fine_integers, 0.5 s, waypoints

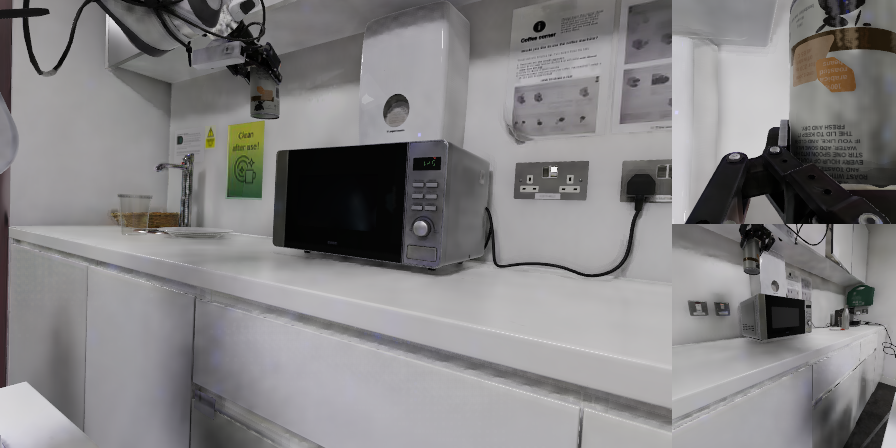R 626 260 423, 89 14 -44, -15 99 0, 73. Camera -45 -454 115, 81 58 -4, 58 -81 5
62576,26030,42306,-1578,20247,979,7291

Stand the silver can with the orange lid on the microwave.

72266,16530,37575,-2204,20865,1250,3229
